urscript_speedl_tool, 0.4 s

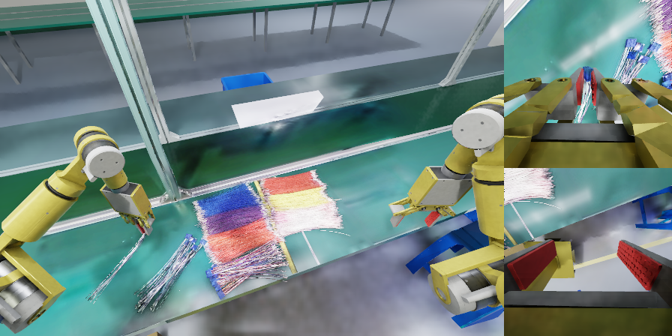R 429 573 356, 0 100 -1, 100 0 -1, 83. L -333 660 393, 0 100 0, 97 0 -22, 10. Base. Camera 764, 0 71 71, 100 1 0

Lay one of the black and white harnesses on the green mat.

speedl(in_tool([0.000, 0.000, 0.000, 0.00, 0.00, 0.00]), a=5) # right
rq_move(0) # right
speedl(in_tool([-0.123, -0.240, 0.000, 0.01, 0.00, -0.57]), a=5) # left
rq_move(241) # left
set_base([0.000, 0.000, 0.000])
